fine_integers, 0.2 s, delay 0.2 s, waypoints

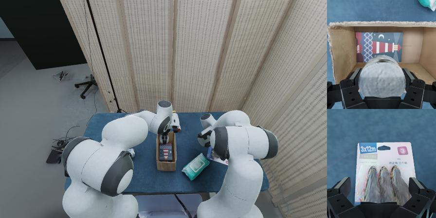R 465 -393 65, -20 -46 -87, -92 38 1, 84. L 452 18 204, 0 0 -100, -100 -2 0, 58. Camera -126 15 1085, 70 1 -72, 2 -100 0
46504,-39267,6511,14887,-22235,3910,8449,45190,1775,20429,22452,-21923,15,5773

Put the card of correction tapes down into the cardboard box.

45577,-37937,3473,14887,-22242,3914,8471,45141,1533,15982,22454,-21955,-132,1800
